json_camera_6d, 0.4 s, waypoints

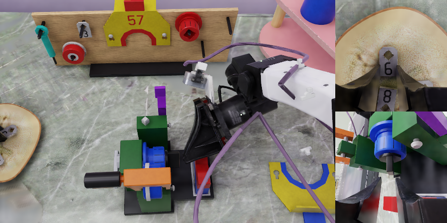R 41 83 643, -90 43 5, -4 -20 98, 23. L -400 50 766, 62 6 79, 53 71 -47, 27. Camera 706, -1 -51 -86
{"right": {"position": [0.041, 0.083, 0.643], "rotation": [-0.430, -0.881, -0.198, -0.038, -0.201, 0.979], "gripper": 0.023}, "left": {"position": [-0.400, 0.050, 0.766], "rotation": [0.583, -0.703, -0.406, 0.529, 0.709, -0.467], "gripper": 0.027}}

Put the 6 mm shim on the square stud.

{"right": {"position": [0.041, 0.083, 0.643], "rotation": [-0.430, -0.881, -0.198, -0.037, -0.203, 0.979], "gripper": 0.024}, "left": {"position": [-0.404, 0.032, 0.750], "rotation": [0.595, -0.681, -0.427, 0.530, 0.731, -0.430], "gripper": 0.016}}
